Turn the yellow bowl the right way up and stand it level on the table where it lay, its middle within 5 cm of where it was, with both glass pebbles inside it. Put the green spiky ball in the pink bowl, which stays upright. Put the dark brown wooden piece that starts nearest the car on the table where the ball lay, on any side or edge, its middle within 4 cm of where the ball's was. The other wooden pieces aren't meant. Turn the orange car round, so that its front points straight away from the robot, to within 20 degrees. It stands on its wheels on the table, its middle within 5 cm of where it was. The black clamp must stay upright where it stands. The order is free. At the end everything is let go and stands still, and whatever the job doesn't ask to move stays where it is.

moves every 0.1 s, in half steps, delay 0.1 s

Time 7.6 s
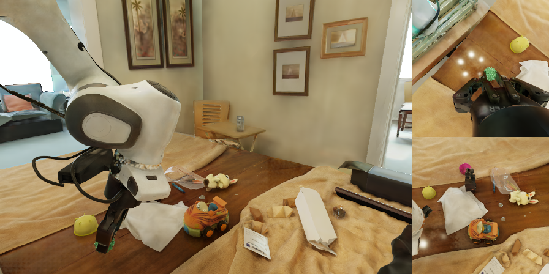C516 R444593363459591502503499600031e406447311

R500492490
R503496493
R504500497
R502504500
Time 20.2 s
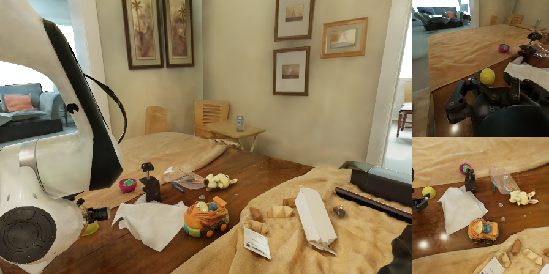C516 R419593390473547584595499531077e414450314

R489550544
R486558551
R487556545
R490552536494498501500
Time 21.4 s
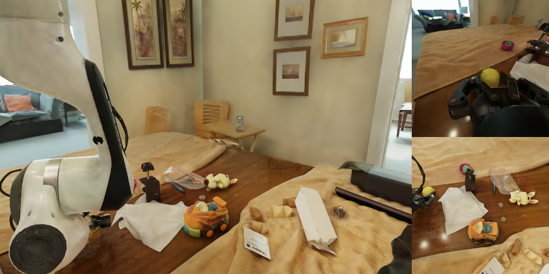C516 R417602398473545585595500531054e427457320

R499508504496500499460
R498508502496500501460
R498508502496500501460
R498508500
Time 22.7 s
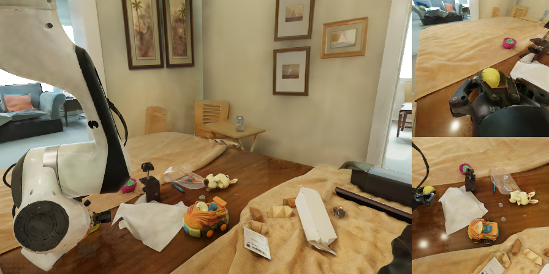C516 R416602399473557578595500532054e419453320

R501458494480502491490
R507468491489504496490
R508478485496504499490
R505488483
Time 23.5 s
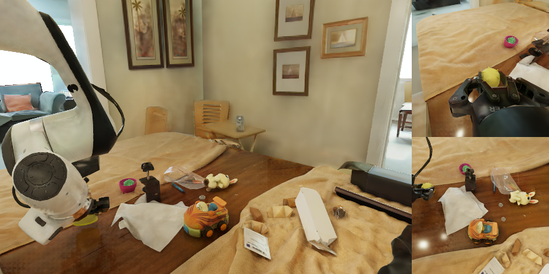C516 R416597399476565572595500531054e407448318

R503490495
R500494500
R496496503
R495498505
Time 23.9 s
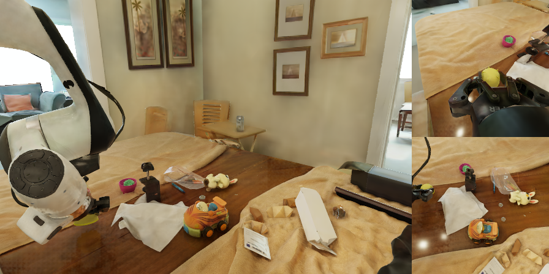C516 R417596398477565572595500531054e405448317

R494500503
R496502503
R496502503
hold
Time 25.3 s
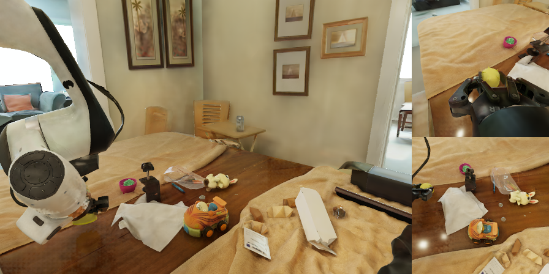C516 R416596398476564573595500532054e404448317

R508502497468494479490
R510498496461492472490
R508490499456490469490
R508486499456490465490
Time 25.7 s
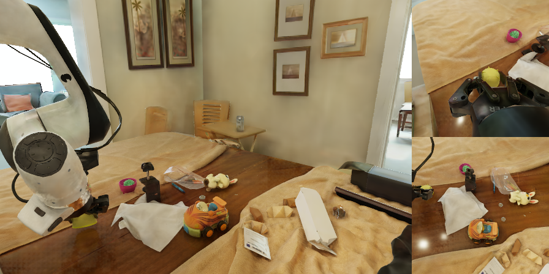C516 R417599396479578559593498536054e402447318

R510484498456490465490
R512484498457490465490
R514486498457490465490
R513488496459492464490
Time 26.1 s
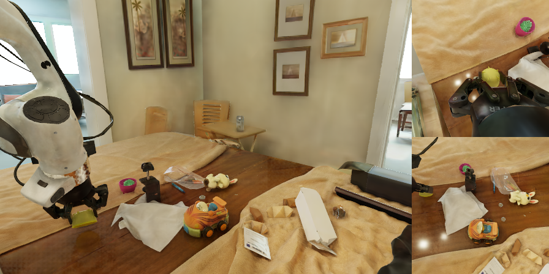C516 R417598396488592538590494544054e397447319

R510490488457492463490
R511490482455492461490
R511490480450490458490e489492471
R510488476445490452490e492494479
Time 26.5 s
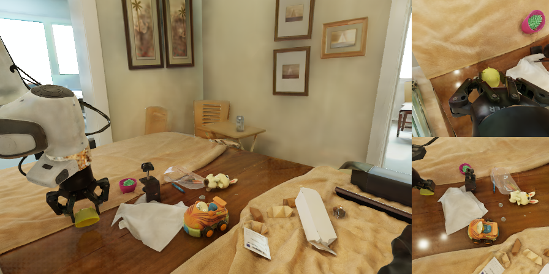C516 R418598397494597525587492549054e397447319

R511490470438488448490e498496488
R520490460431486441490
R536486459426486435490e511506514
R553482465427486429490e519512531
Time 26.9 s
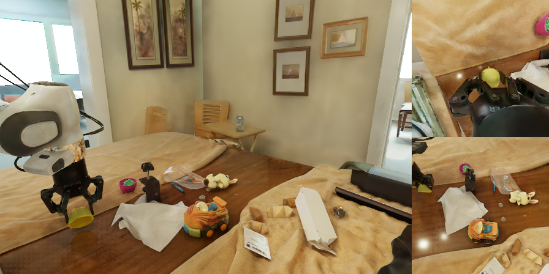C516 R413599395499600506583497556054e397447319

R565478477431486427490e529520550
R562476496438486431490e536530569
R543480515448488444490
R518492525455488461490
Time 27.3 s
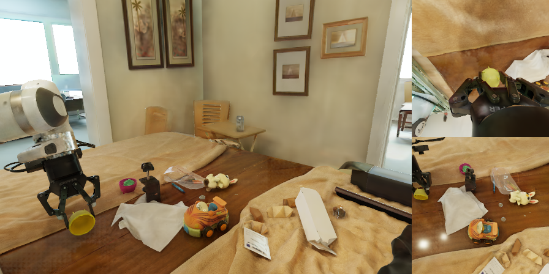C516 R421596388534591475576490565054e399449324

R508502521457490471490
R503508518457490473490
R501508516455490473490
R498510514457490473490
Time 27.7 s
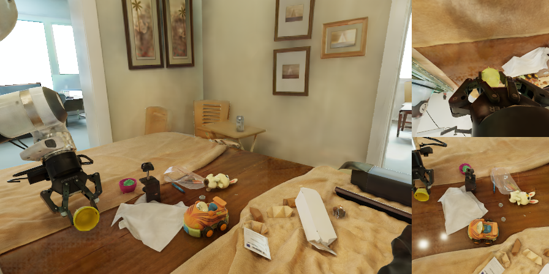C516 R423595387549576458571494570054e401455335

R499510516457490473490
R499518516466492477490
R499524518475496482490
R499528518482498487490
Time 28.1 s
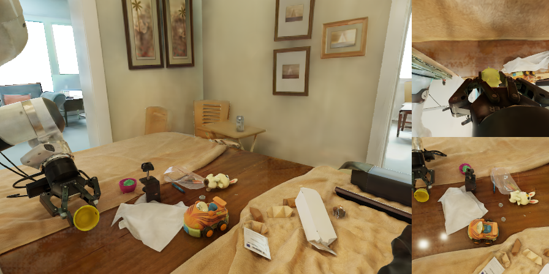C516 R423596387559561447567499574054e399462347

R499522516486498490490
R497518517490498491490
R496518515493498493490e461528533
R496514515495498493490
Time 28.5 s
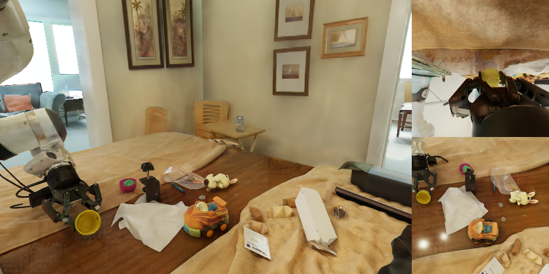C516 R424599387562555444567500574054e397466353

R492510514495498497530
R488508512498500498530
R488504510498502500530
R489502508498502500522
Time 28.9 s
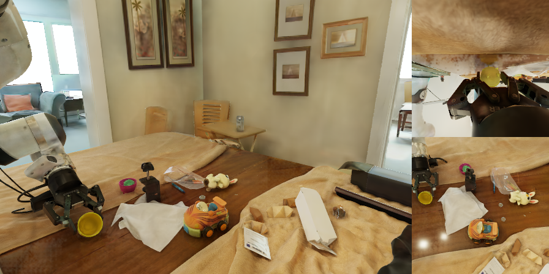C516 R424600388564553444566499575073e394468355

R489500508498502500512
R489500506
R489502506
R490502504
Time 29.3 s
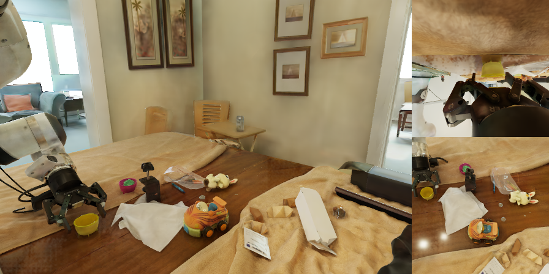C516 R423600388564553444567499574085e393468355

R494502503
hold
hold
hold
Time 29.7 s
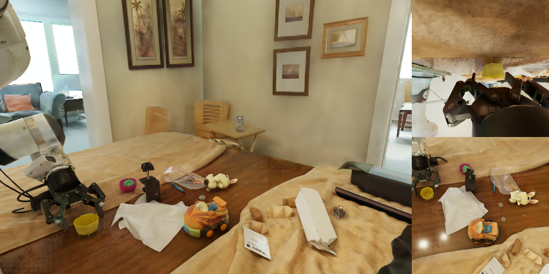C516 R422601389564552443567499574085e393469356

hold
hold
hold
hold
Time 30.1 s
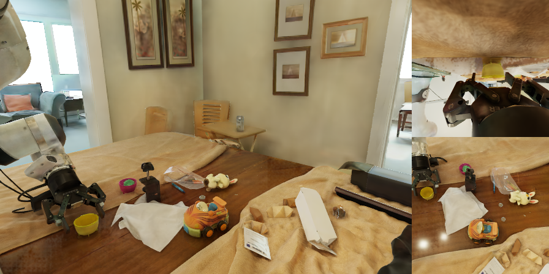C516 R423601389563552443567500574085e393469356

hold
R500492498
R500484498
R502466500500498502500
R504448501e479464463
R520432513504490511500e484446442
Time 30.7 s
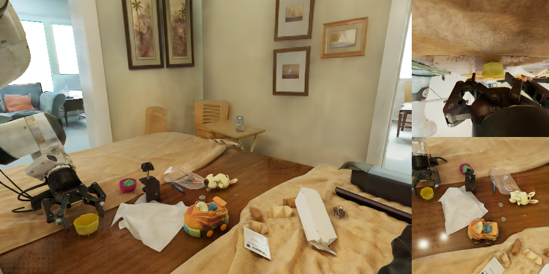C516 R423599389563552443567501575085e392468354

R536422522505482519500
R552420532509472529500
R565424534510464537500
R573428534513460540500
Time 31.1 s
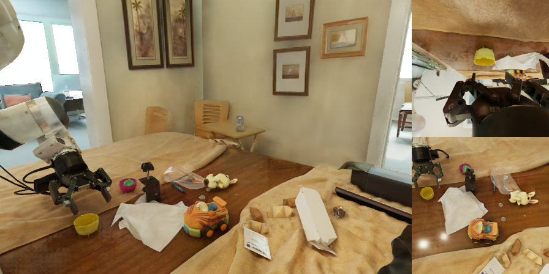C516 R429588395562560449559508580085e392461347

R581430535513458540500
R581432535513456538500
R577432536513456538500
R573438536513454538500
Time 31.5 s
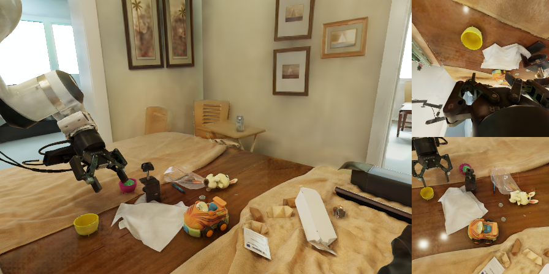C516 R441578403555574462541515590085e396453335

R571442537513456538500
R567456537513458538460
R565468538510460537460
R568484543510462535461
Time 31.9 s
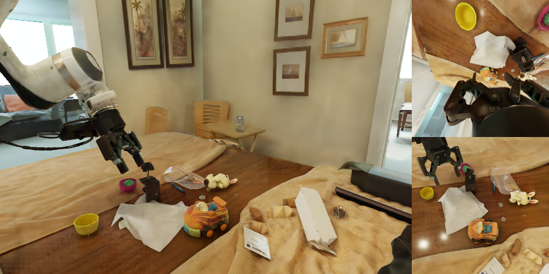C516 R453570409546586477518517597071e398450327

R569496549510464535472
R572516555510466533482
R575532558509468531493
R559540551506474523500
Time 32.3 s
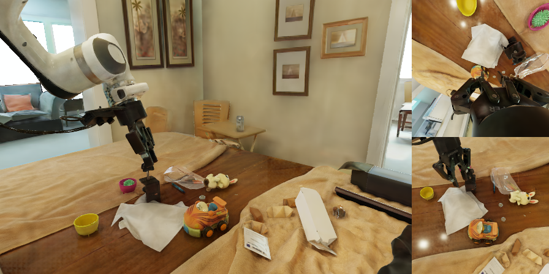C516 R463568415533594487498514599042e403450326

R557554551505478519500
R558564555505478519500
R560568557507478519500
R567574558508478521500
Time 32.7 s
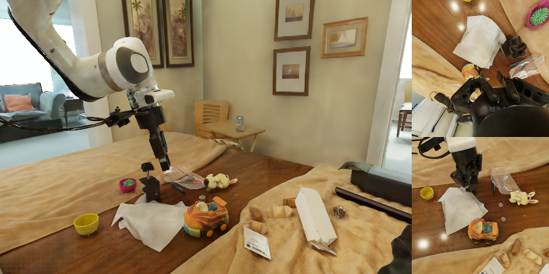C516 R471575420523597492486512598042e409455332

R569576557508478521500
R567578560506478521500
R549562550505484515500
R547560551507486515500
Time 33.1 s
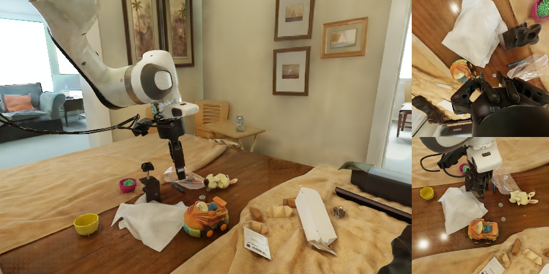C516 R480585426514599495474508596042e418462339

R543556550506486513500
R542554546507486515500
R541550540504488513500
R536544532504490511500
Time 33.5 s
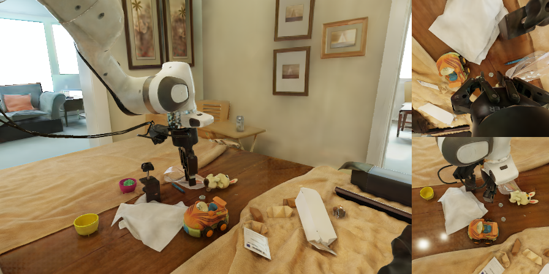C516 R486591431508600498467504594042e425469343

R529538528502492510500
R522530523502494510500
R516524520499496508500
R513520516499496508500
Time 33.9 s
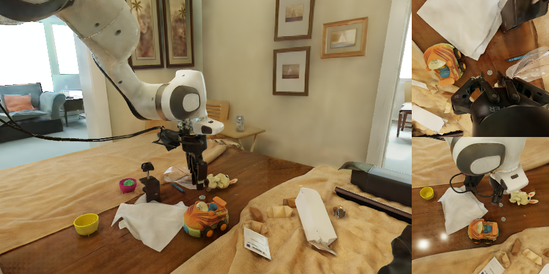C516 R490596434504600500463502593042e430475346

R513520514499496508500
R513520514501498508500
R514520512501498506500
R510516509
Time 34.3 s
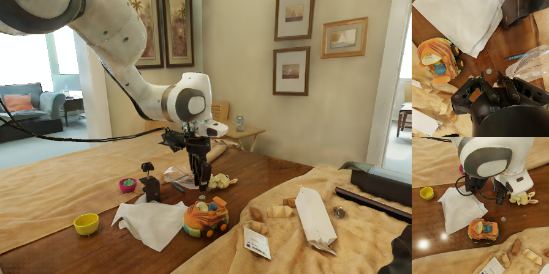C516 R492598436502600500461501592042e432478347

R505512505
R501508504
R498506502
R500506500
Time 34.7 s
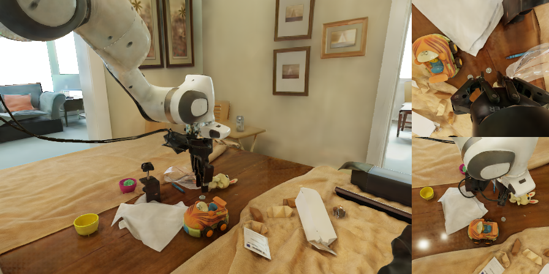C516 R493599436501600500460500592042e433479347

R500504498
hold
hold
hold
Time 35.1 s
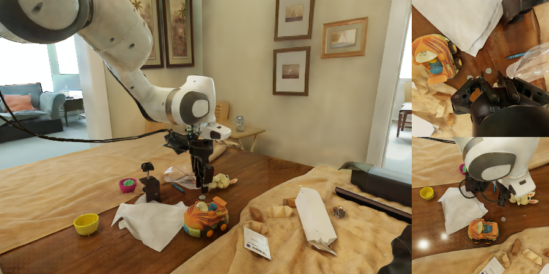C516 R493599436500600500461500592042e434480347

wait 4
R502502500
R502506500
R502518500
R502528502
R502536502
R505538505
